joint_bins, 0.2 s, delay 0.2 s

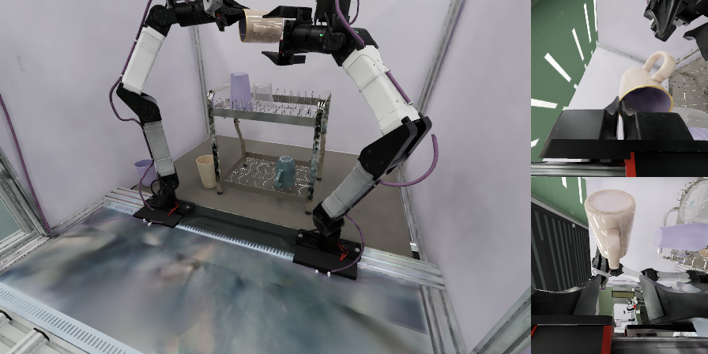R joints 56 64 106 -39 0 88, 142 -51 582, 56 83 5, 3 4 -100, 80. L joints -45 87 144 -48 22 69, 215 44 643, 37 -92 13, -24 -23 -94, 4. Camera -578 -304 584, 81 29 -51, 34 -94 0

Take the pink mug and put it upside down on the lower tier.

127 131 129 130 127 128 223 128 128 128 128 128 128 0
